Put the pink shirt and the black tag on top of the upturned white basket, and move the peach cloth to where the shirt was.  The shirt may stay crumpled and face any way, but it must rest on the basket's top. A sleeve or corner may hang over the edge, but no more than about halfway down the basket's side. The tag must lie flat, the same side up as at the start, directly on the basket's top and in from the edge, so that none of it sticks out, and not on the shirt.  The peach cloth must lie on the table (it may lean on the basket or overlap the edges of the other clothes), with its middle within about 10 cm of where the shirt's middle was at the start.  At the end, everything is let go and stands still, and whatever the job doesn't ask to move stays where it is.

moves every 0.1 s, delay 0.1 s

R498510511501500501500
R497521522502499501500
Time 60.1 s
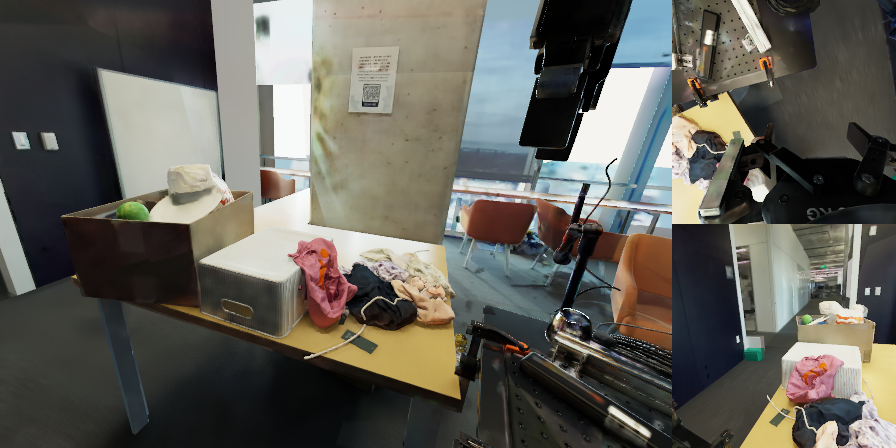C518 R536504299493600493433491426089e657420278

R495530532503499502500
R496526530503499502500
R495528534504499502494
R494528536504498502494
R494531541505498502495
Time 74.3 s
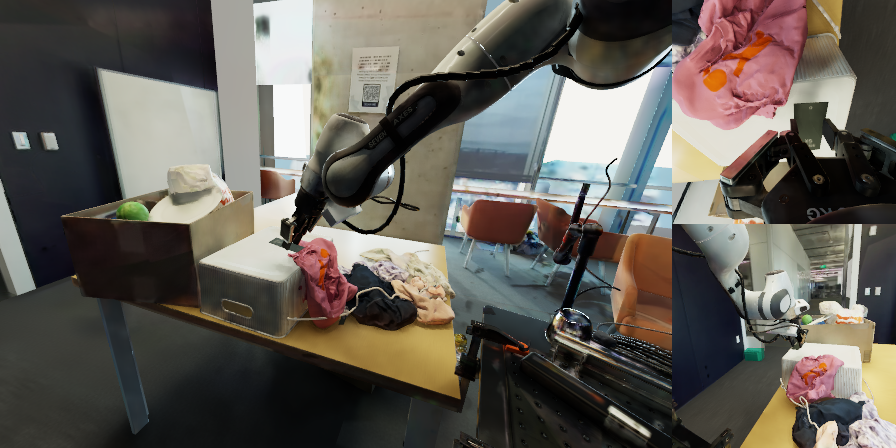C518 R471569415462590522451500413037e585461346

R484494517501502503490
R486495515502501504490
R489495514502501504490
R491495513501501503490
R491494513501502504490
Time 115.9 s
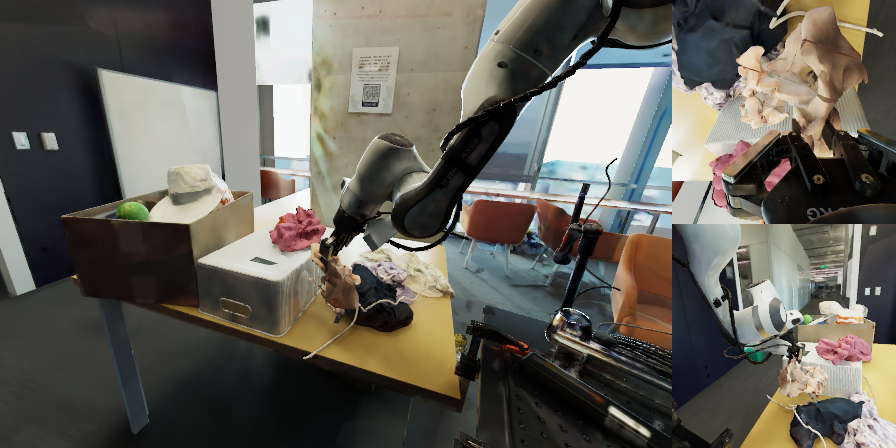C518 R497578412465588532444508417033e591452344

R483536510503499503490
R483534509502499502490
R485527508502499502490
R486527507
R489527506
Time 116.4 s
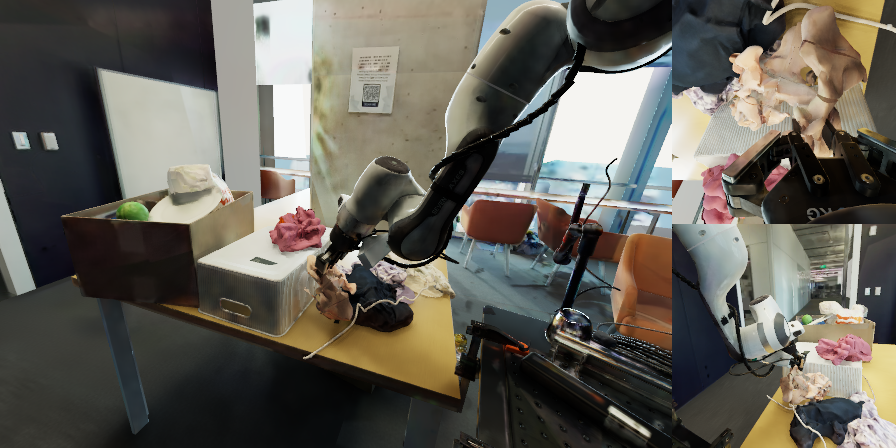C518 R494587414463587534444508417033e584460345

R490527506
R491523505
R491522505
R491521505
R490520505
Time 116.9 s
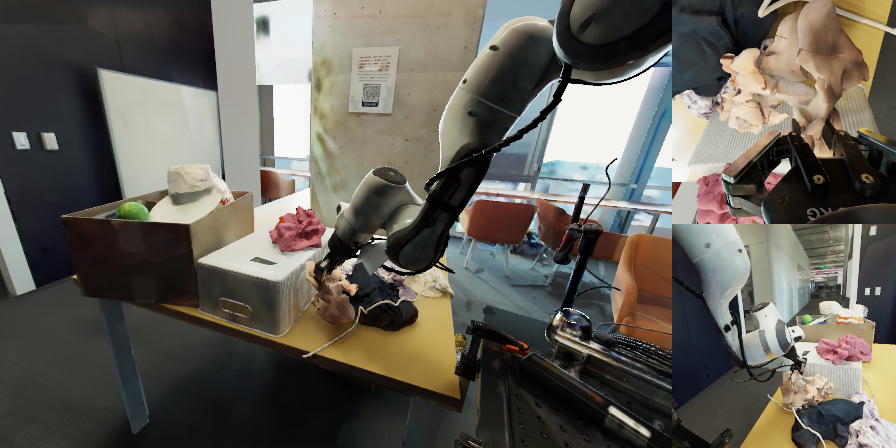C518 R493592414463586534444508417033e582464345

R490521505
R489521505
R489520505
R489517505501499501523
R489514505501499501523
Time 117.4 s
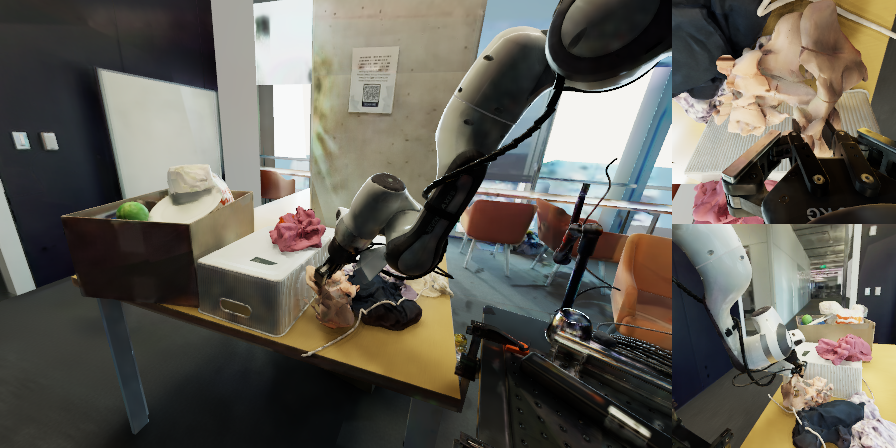C518 R493595415463587534444509417033e581467346

R488511505501499501523
R489510504501499501516
R491510503501499501507
R492511501
R493510501
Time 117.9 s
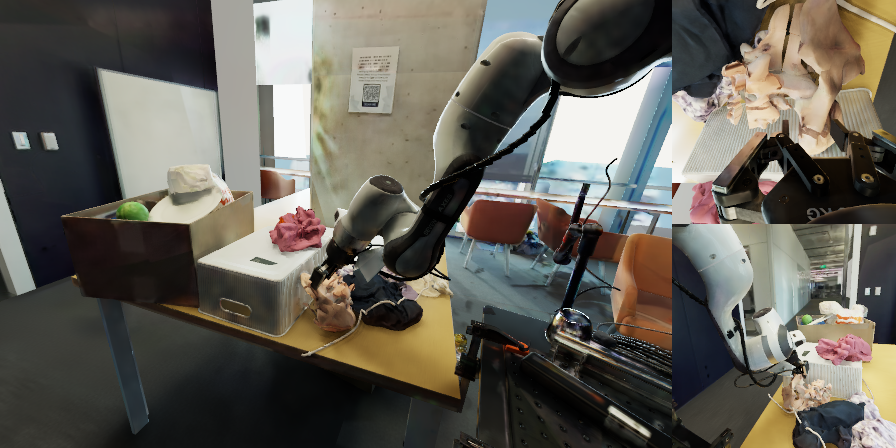C518 R492596415463586534445509417056e580469346

R495507501
R497504502
R499500502
R501498502
R501497500
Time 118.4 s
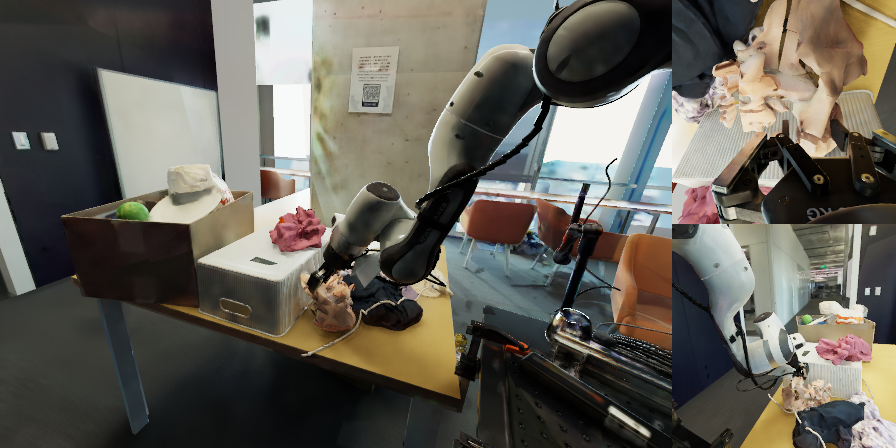C518 R490599416462586534446509417056e579472346

R502498499
R502498499
R502498498
R502498498
R502498498
R502498499
R502498499
R502498499
R502498498
R502499498
R502499498
R502500499
hold
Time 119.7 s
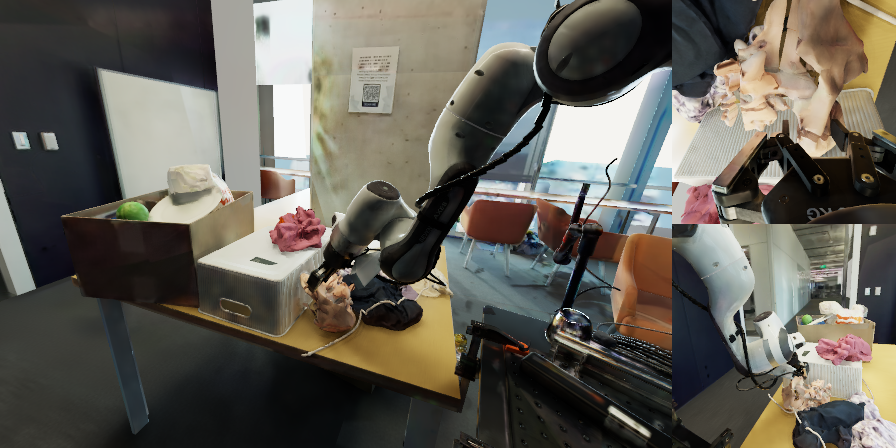C518 R490598416462586534445509417056e579471346

hold
hold
hold
R509480492500500500511
R518460484500500500511
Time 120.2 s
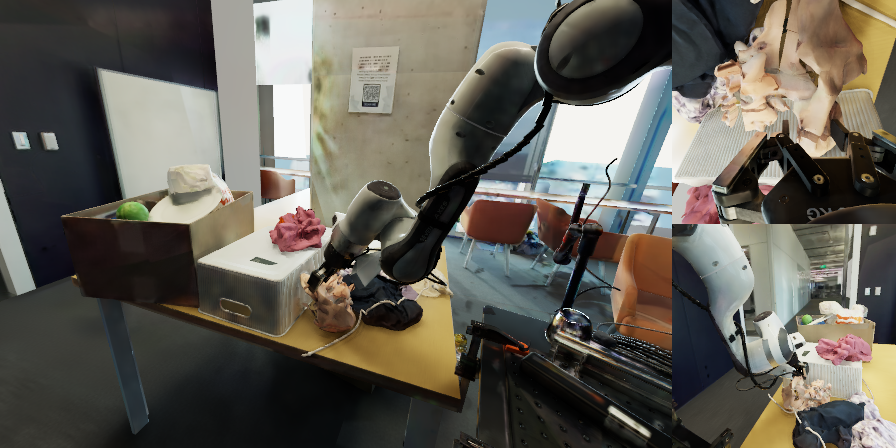C518 R491598416462586534445509417057e580469346

R526441477500500500520
R532430471500500499511
R536425467500500499522
R539426464499500499513
R532448471499500498511
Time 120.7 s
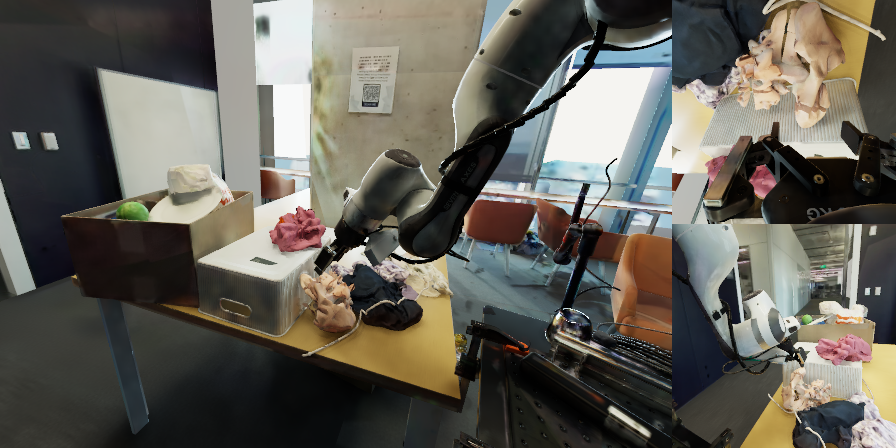C518 R497579410461585535445508417082e585453339

R524470480
R514489488
R507500493
R502504497
R500504500
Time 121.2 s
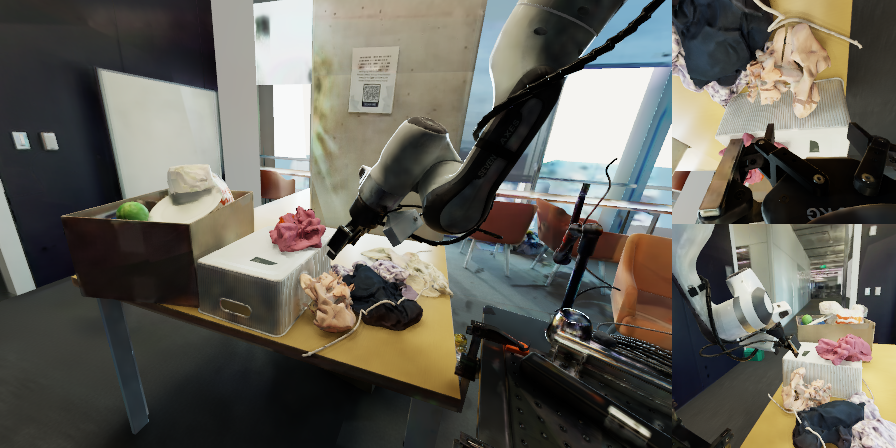C518 R504568404462586535444508418089e592441333

R498502502
R498500503
R497500504
R497499504
R496500503
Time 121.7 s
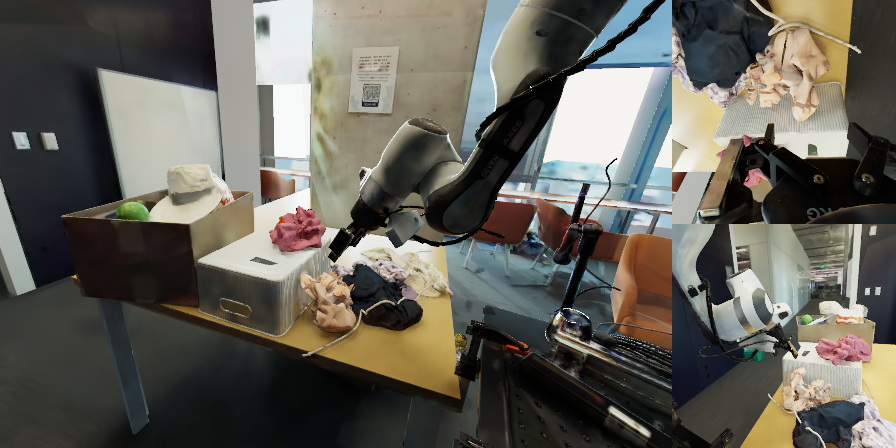C518 R505568403463586534445509417089e593441334

R497501501
R498502501
R499502500
R499503500
R499502500
hold
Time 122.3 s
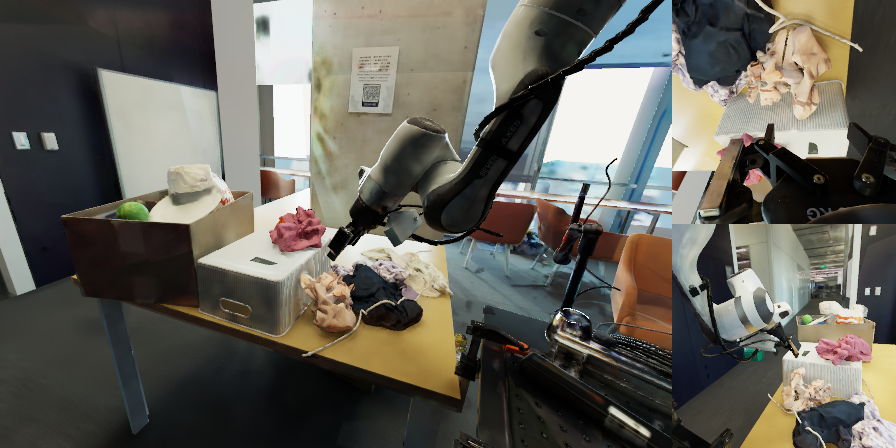C518 R504568404463586534445509417089e593441334

hold
hold
hold
hold
hold
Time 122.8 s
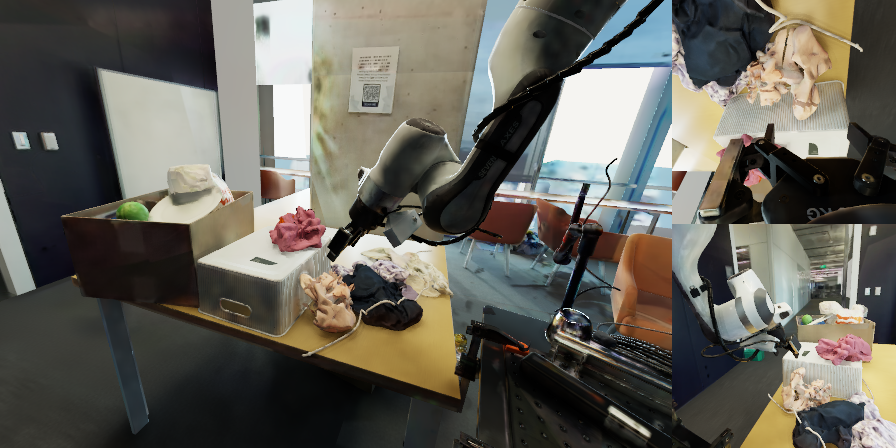C518 R504568404463586534445509417089e593441334

hold
hold
hold
hold
hold
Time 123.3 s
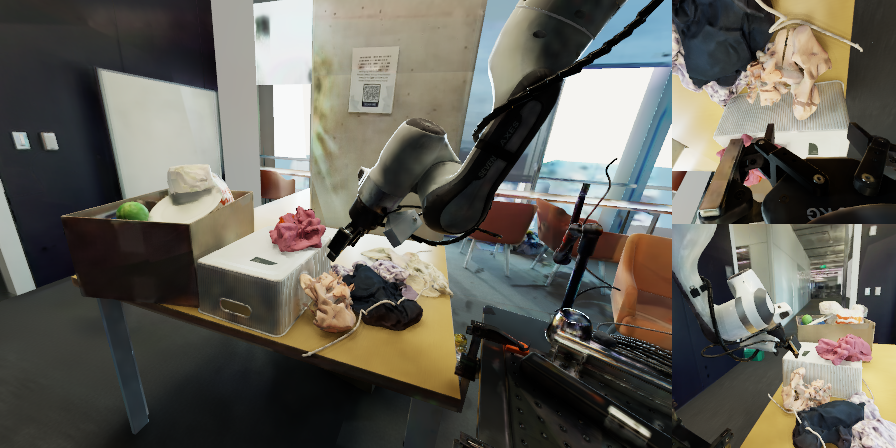C518 R504568404463586534445509417089e593441334

hold
hold
hold
hold
hold
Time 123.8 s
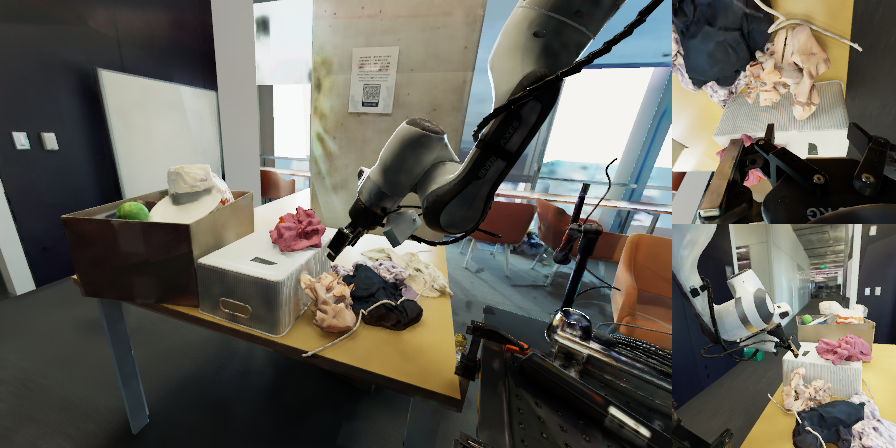C518 R504568404463586534445509417089e593441334

done
